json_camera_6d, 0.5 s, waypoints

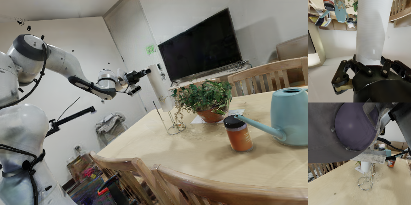R -6 -192 888, 87 -28 -41, 30 -35 89, 82. Camera 429, -39 -89 -22
{"arm": {"position": [-0.006, -0.192, 0.888], "rotation": [0.391, 0.893, 0.221, 0.303, -0.352, 0.886], "gripper": 0.082}}

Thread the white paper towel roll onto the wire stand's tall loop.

{"arm": {"position": [0.038, -0.102, 0.914], "rotation": [0.383, 0.895, 0.230, 0.325, -0.363, 0.873], "gripper": 0.042}}
